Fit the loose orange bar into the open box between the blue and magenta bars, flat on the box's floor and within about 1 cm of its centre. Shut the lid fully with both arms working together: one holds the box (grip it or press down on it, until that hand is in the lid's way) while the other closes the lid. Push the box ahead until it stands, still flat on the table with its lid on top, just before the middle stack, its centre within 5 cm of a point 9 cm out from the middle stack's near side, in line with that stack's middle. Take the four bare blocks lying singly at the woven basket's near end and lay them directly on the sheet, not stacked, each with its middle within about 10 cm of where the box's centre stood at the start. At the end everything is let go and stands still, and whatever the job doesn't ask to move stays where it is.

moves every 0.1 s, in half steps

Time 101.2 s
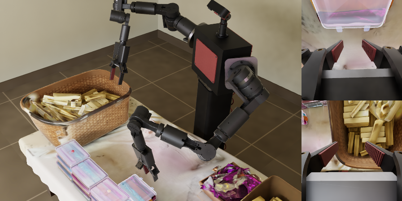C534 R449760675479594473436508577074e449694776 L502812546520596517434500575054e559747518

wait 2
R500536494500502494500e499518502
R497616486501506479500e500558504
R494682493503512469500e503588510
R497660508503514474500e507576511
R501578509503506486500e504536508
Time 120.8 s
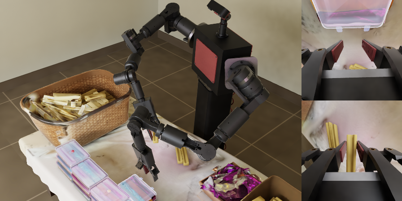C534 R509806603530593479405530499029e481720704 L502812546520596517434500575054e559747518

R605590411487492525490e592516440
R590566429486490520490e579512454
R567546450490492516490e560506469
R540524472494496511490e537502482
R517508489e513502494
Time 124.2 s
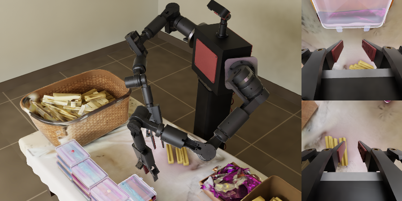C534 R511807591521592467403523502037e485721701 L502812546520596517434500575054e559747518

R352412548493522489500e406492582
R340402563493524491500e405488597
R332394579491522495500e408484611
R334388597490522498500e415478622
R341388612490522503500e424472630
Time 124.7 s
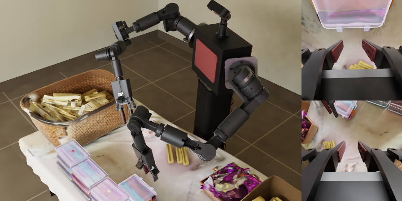C534 R468778612519587455407531521037e460716730 L502812546520596517434500575054e559747518

R354392625493518508500e437466630
R371398631496516511500e452460625
R390408630497514514500e465458619
R409420624501512515500e476458611
R433434614503510516500e486460595
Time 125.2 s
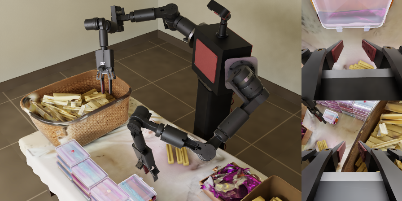C534 R440753645504587452408522532037e449707759 L502812546520596517434500575054e559747518

R450446595501508513500e492466578
R465462572503506510500e498474557
R480478544502504507500e499484532
R492492516e500494513
hold
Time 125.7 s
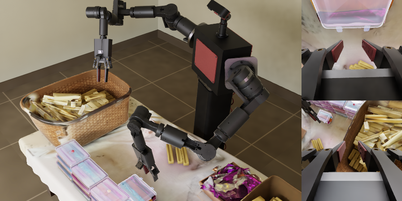C534 R434746657496588453408515535037e448702771 L502812546520596517434500575054e559747518

hold
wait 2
R476526519504508500500e501502513
R416596571511526500500e507508556
R362668643520542503500e518508602
R345700707528550506500e526496620
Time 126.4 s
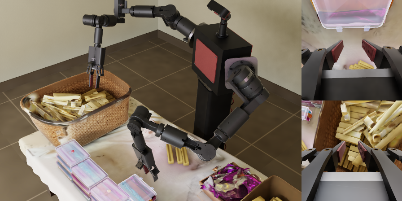C534 R414770677486592463417510555037e450703783 L502812546520596517434500575054e559747518

R411618638519530505500e518494573
R437592630518522504500e518488556
R444580618513518505500e519488554
R470548576509510503500e510492529
R494508515
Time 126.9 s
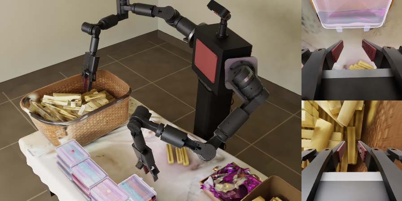C534 R400790704477595477428499569037e455701797 L502812546520596517434500575054e559747518

hold
hold
hold
R498512499500500500505
R498524499500500500505
R498528499
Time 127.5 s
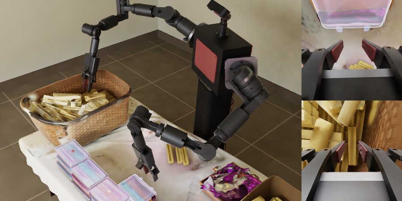C534 R400792704477595477428499569039e455702797 L502812546520596517434500575054e559747518

R500528500
R500526500
R500524500
R500522500
R502520501
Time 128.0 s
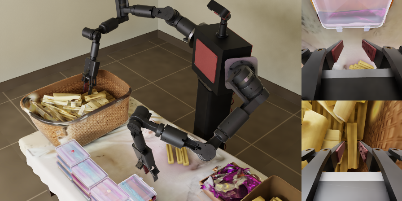C534 R400798704477595477428500569039e455704797 L502812546520596517434500575054e559747518

R502514501
R500506500501498498493
R500502500500498500493
R500500500500500500486
R500500500500500500486
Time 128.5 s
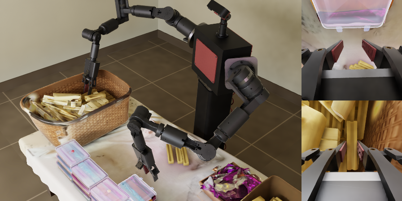C534 R400800704477595477427499568028e455705797 L502812546520596517434500575054e559747518

R500500500500500500486
R500500500500500500486
R500500500500500500493
R500500500500500500493
R499488504500500500493
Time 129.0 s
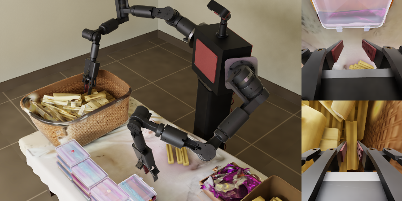C534 R400800704477595477427499568027e455705797 L502812546520596517434500575054e559747518

R499478508
R498474510
R498472510
R498472510
R498482506
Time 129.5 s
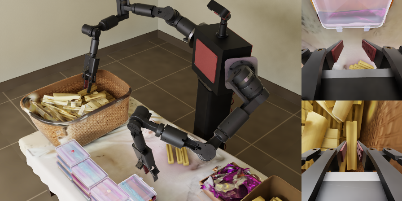C534 R399794707478595477427499569027e455701799 L502812546520596517434500575054e559747518

R497492501
hold
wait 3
R506484507503500497490e499494497
R519450518509500493490e495482490
R530420524512498492490e494474487
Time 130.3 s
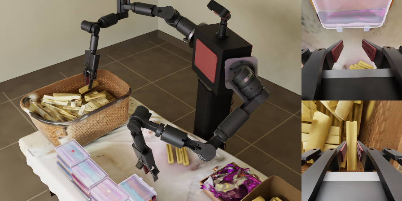C534 R403786710482597482427499568027e455699798 L502812546520596517434500575054e559747518

R525430518511498493490e496478488
R509466505e496488492
R501492498
hold
hold
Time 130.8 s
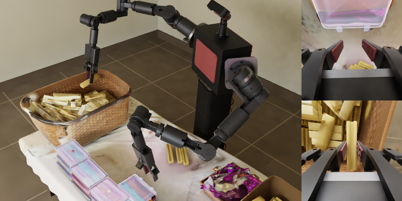C534 R404779711483597485426498568027e454696796 L502812546520596517434500575054e559747518

hold
R514498480498496499490e496504492
R547488424495486496490e487520461
R592472359492474493490e475534416
R633448312490464492490e472538379
R663428300489456496490e478532351
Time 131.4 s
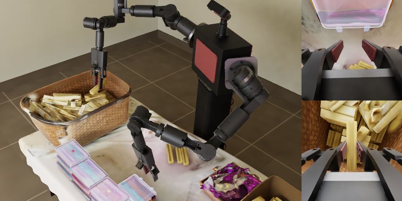C534 R426772681492597477414505551027e450702778 L502812546520596517434500575054e559747518

R675416313491454501490e492518342
R669416347494458504490e505504346
R641426388496464505490e513494373
R591452433497476503490e512492421
R536480473497492501490e505496468
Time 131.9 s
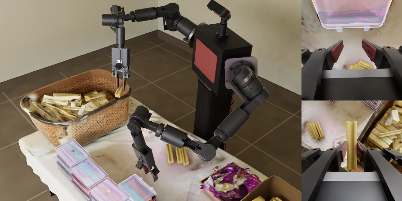C534 R459755651497596471403505524027e451703748 L502812546520596517434500575054e559747518

R507496494
hold
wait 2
R503506491e503502492
R514520462499498497490e508512473
R529540428496494492490e516526451
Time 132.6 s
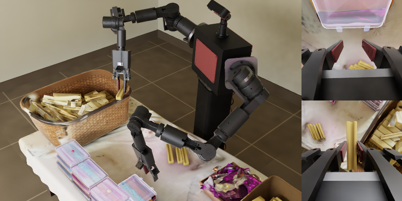C534 R461758646499596471403506523027e453705743 L502812546520596517434500575054e559747518

R544562397495492492490e528536429
R562584378495492492490e541544413
R579602367496490492490e556548401
R594618366500488496490e569550393
R608628374500486500490e581548396
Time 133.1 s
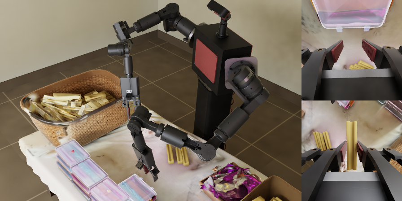C534 R479783613506594467402511514027e466716720 L502812546520596517434500575054e559747518

R620630389499482504490e591546404
R622628406500480506490e596540414
R619618425501482509490e599532423
R610602445502482511490e594526437
R594582458500482511490e582520451
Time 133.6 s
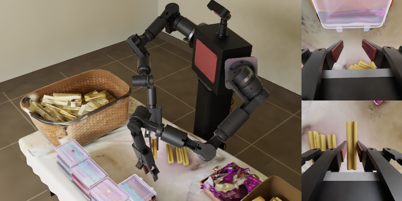C534 R507813591504595468400503497027e488725700 L502812546520596517434500575054e559747518

R574560472499486508490e561512467
R545534487500492506490e537506482
R518512496e515502493
R504502500
hold
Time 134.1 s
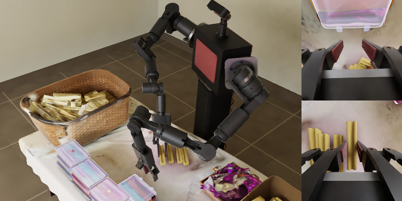C534 R515819589502595468400500491027e496727696 L502812546520596517434500575054e559747518

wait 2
R500510500
R500520500
R500522500
R500520500
R500512500
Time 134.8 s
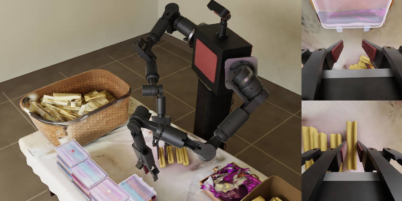C534 R515823589502595468400499492027e497728696 L502812546520596517434500575054e559747518

R502506501500500500514
R502502501500500500510
R500500500500500500508
hold
R500488500
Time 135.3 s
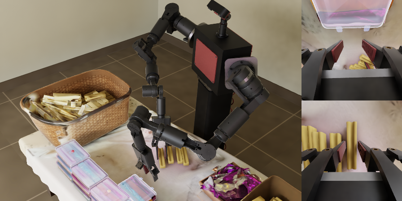C534 R515823589502595468400499492036e497728696 L502812546520596517434500575054e559747518

R500476500
R500470500
R501470498e488478498
R501470498e488476498
R497482501
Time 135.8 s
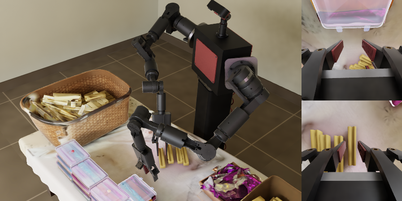C534 R515817589502595468400499492036e494724696 L502812546520596517434500575054e559747518

R497496501
hold
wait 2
R498482506e488494504
R491444520e462484516
R486418538e443476526
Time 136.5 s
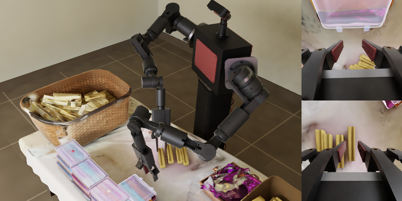C534 R514809592502595468400500492036e491722698 L502812546520596517434500575054e559747518

R486430533e452478525
R493468514e479488511
R495494502
R500498500
hold
